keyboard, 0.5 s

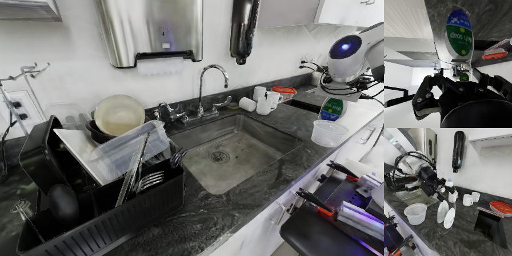R 693 196 702, 69 50 52, -60 -1 80, 84. Camera 393, -1 49 87, 100 2 0

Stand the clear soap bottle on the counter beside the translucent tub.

> a32 r44 s24 x1
